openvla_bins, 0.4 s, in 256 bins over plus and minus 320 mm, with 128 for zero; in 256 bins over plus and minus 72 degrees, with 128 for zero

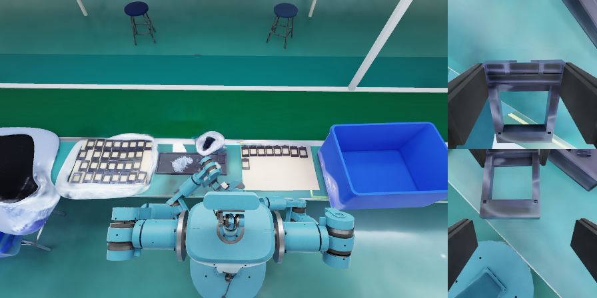R -3 242 1407, -39 6 92, 73 -59 35, 72. L -71 201 1445, 6 47 88, 74 -61 28, 51. Camera 1403, -1 -51 -86

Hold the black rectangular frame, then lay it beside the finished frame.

128 128 128 128 128 128 255 138 136 129 124 123 127 142
